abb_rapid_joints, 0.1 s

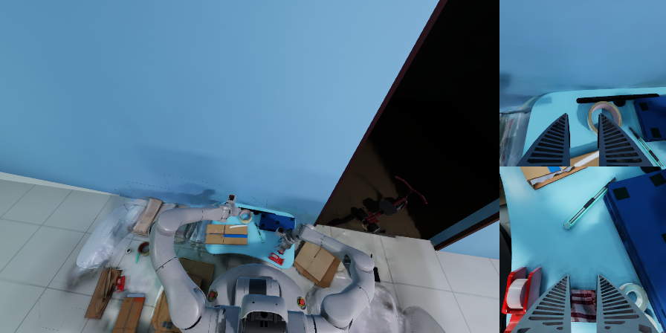R joints 14 -53 -91 -101 48 -52 21, 487 -139 23, 13 27 -95, 91 -42 1, 41. L joints -61 41 141 -102 -132 8 30, 655 169 182, 56 -11 -82, -19 -98 0, 47. Camera -50 47 1408, 66 3 -75, 6 -100 2
T_ROB_R: MoveAbsJ [13.5,-52.8,-91.0,-101.4,47.8,-51.8,20.6], vmax, fine, tool0;
T_ROB_R: g_MoveTo 41.3;
T_ROB_L: MoveAbsJ [-60.8,41.2,141.3,-102.1,-131.8,7.5,30.0], vmax, fine, tool0;
T_ROB_L: g_MoveTo 47.0;

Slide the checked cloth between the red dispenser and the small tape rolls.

T_ROB_R: MoveAbsJ [15.2,-54.4,-90.0,-104.5,48.9,-54.8,21.4], vmax, fine, tool0;
T_ROB_R: g_MoveTo 42.3;
T_ROB_L: g_MoveTo 47.7;
